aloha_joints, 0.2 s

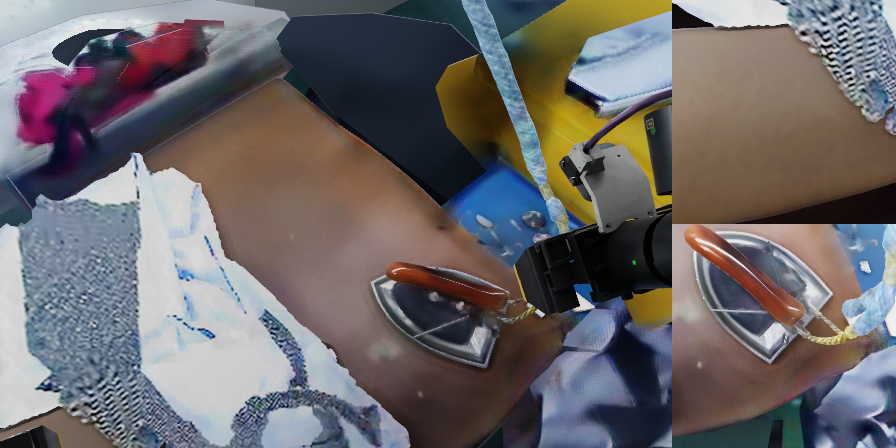R joints -14 76 97 -82 -6 -10, 274 -279 309, 49 -2 -87, -3 -100 0, 93. L joints 14 77 98 -84 7 12, 272 277 306, 47 -1 -88, 0 -100 1, 93. Camera 76 50 805, 53 -21 -82, -36 -93 0
[0.241, 1.343, 1.716, -1.470, 0.122, 0.209, 1.00, -0.236, 1.329, 1.699, -1.437, -0.099, -0.180, 1.00]

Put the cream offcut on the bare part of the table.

[0.241, 1.343, 1.716, -1.470, 0.122, 0.209, 1.00, -0.262, 1.328, 1.678, -1.415, -0.113, -0.205, 0.57]
